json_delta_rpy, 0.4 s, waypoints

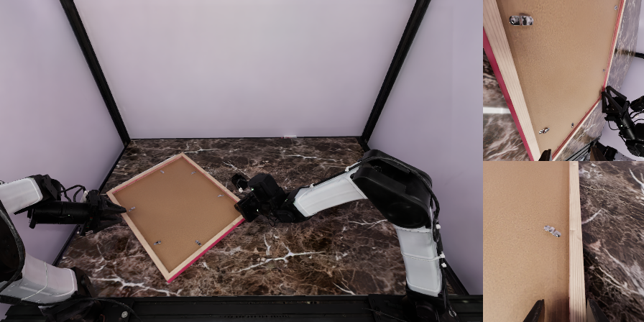R 324 23 33, 56 56 -62, 70 -71 0, 34. L 229 380 105, 38 -68 -63, 45 -46 77, 29. Camera -177 16 671, 75 1 -66, 0 -100 -1

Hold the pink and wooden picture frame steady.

{"right": {"position": {"x": 0.3, "y": -11.3, "z": -10.2}, "rotation": {"roll": -1.1, "pitch": 0.7, "yaw": -0.8}, "grip": 0.39}, "left": {"position": {"x": 0.0, "y": -0.1, "z": 0.1}, "rotation": {"roll": 0.2, "pitch": 0.1, "yaw": -0.1}, "grip": 0.33}}
